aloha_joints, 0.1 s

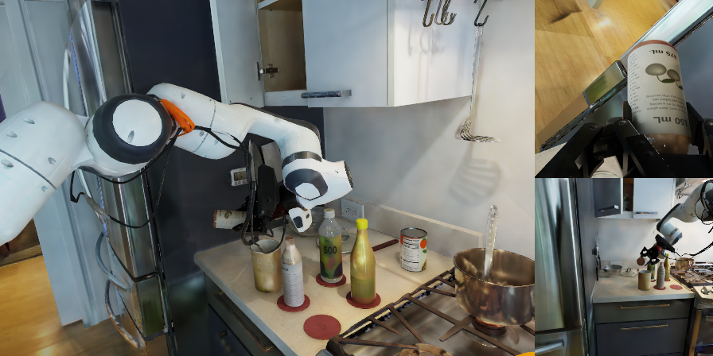R joints 2 50 -23 -72 69 73 3, 651 89 215, -24 88 -40, 65 46 60, 49. Camera -1 -569 565, 75 62 -25, 62 -78 -9
[0.033, 0.880, -0.394, -1.260, 1.206, 1.271, 0.048, 0.55]

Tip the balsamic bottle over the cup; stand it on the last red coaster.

[0.068, 0.839, -0.416, -1.315, 1.175, 1.320, -0.024, 0.09]
